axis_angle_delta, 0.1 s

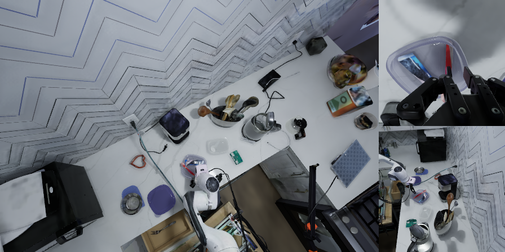R 447 -174 77, 25 8 -97, -28 96 1, 27. Camera 426 -112 1348, 24 -18 -95, -60 -80 0

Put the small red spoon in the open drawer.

position: 1.5 -0.5 -3.7; rotation: -0.32 -0.12 0.94 2.1; gripper: 2.7
